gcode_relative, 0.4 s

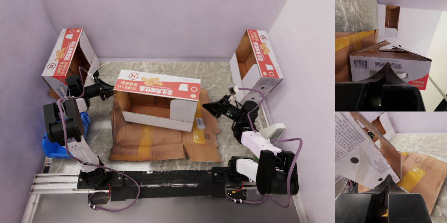R 280 -181 189, 63 78 -2, 69 -57 -44, 0. L 380 229 189, 42 -90 -5, 5 -3 100, 0. Camera -191 45 943, 50 -6 -86, -5 -100 4

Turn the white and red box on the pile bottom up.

T1 G91 G1 X-0.2 Y0.3 Z1.2 A31.4 B34.5 C10.1 S0.0
